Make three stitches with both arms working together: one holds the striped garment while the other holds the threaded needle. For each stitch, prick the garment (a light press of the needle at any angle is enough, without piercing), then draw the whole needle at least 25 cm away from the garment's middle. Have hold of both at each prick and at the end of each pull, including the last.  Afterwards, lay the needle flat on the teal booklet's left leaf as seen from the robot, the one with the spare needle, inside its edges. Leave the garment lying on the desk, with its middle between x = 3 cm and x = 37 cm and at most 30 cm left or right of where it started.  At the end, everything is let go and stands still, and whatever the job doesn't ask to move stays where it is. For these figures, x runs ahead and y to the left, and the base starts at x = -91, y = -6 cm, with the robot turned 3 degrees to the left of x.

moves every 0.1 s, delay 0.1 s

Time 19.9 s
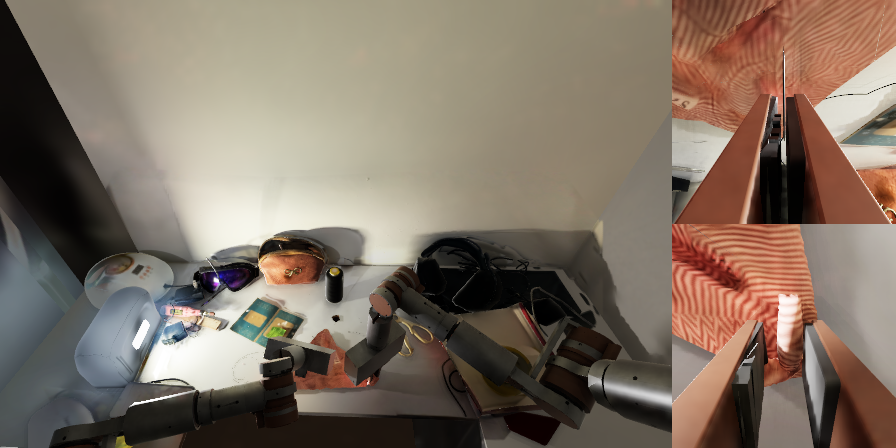C540 R524703341500600500580500561015e590632299 L487698356515581556403500526003e404645285 E500539

hold
L500493502
L499486504
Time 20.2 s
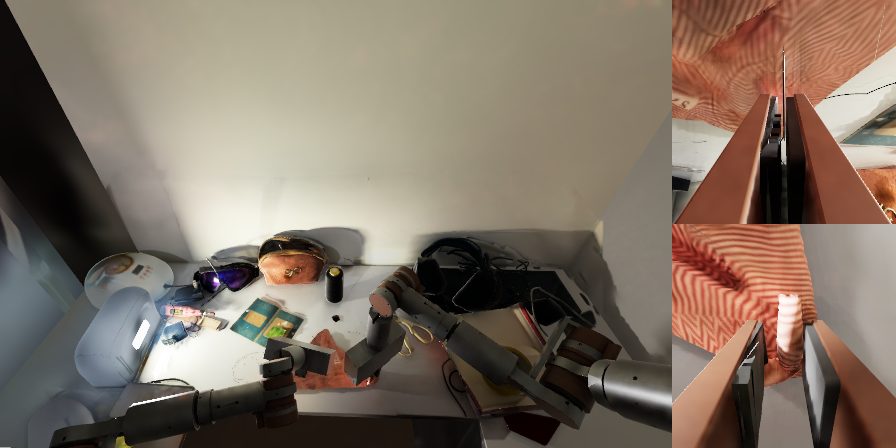C540 R524703341500600500580500561015e590632299 L486698355515582556403500526003e404645285 E500539

L487476507498499500498e500502496
L475469508497497501498e495502496
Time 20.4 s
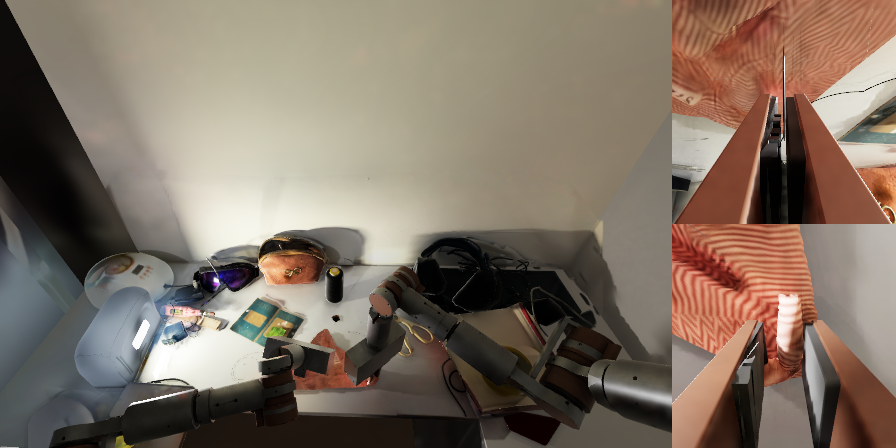C540 R524703341500600500580500561015e590632299 L484693357514583555403499526003e404645285 E500539

L458472505494493500498
L444475503491492500498
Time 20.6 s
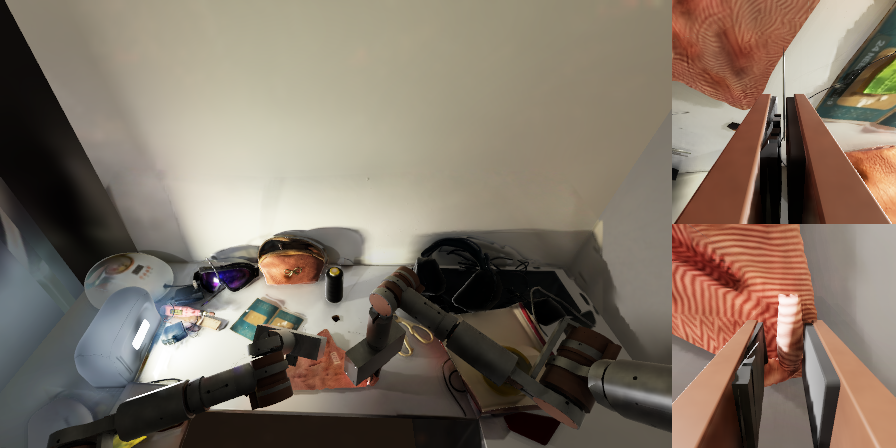C540 R524703341500600500580500561015e589632299 L476687357511585552402500521003e401645285 E500539

L438481500489491501498
L437484500489489502498
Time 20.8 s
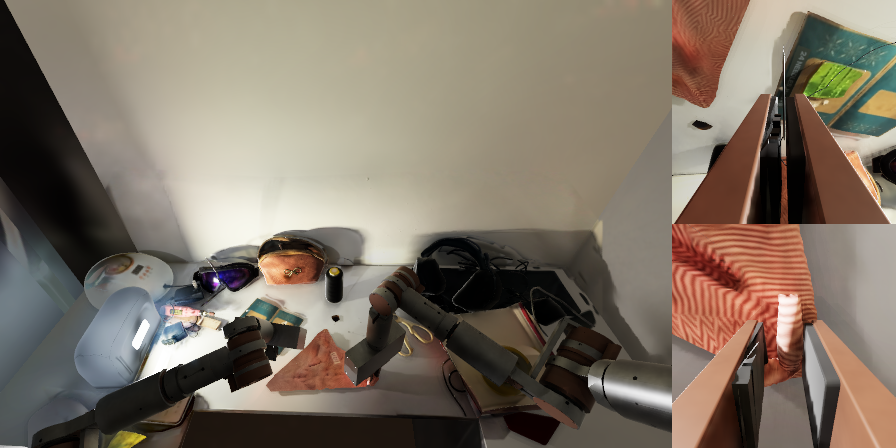C540 R524703341500600500580500561015e590632299 L462683356507589544401501514003e395645286 E500539

L436484499488489502498
L436484499488490501498e462487516
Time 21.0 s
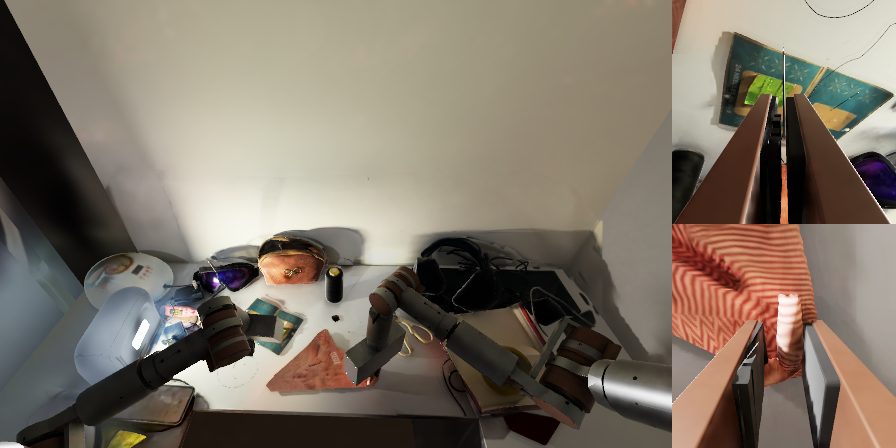C540 R524703341500600500580500561015e590632299 L448680355502593536400500505003e389643288 E500539

L446485501492492500498e462486515
L452485503495494501498
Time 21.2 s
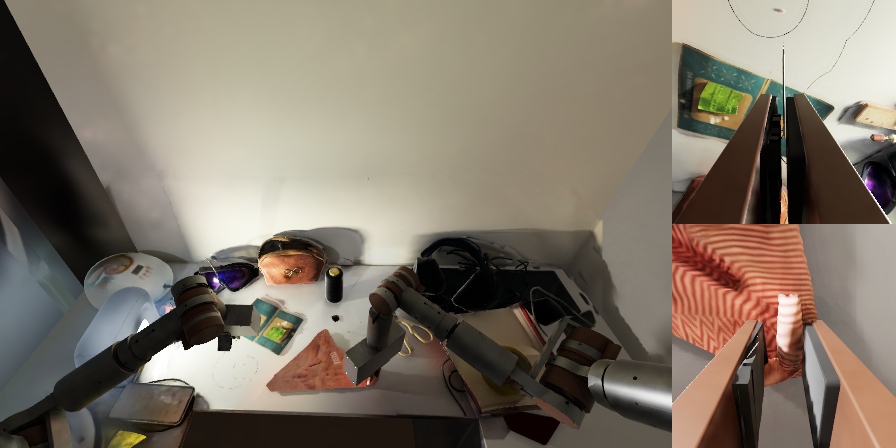C540 R524703341500600500580500561015e590632299 L435677355500596529400500499003e382641290 E500539

L468490501496496501498
L480492501
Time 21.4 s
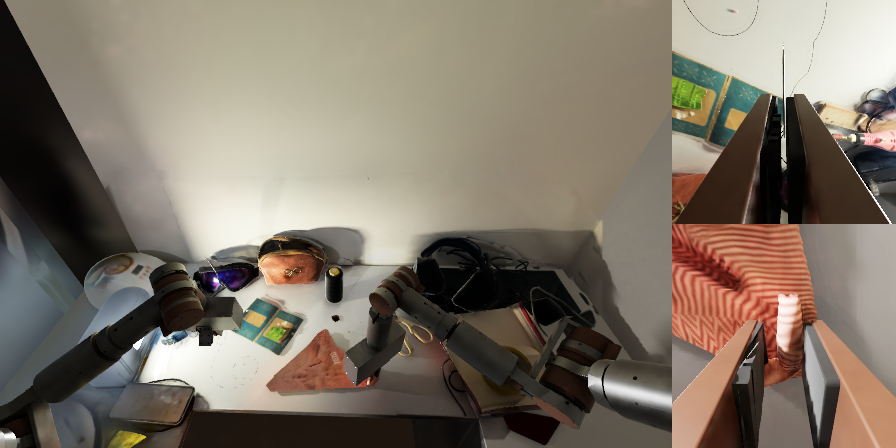C540 R524703341500600500580500561015e590632299 L428675355498597526400499495003e378640291 E500539

L497498501
L510503501501501500498
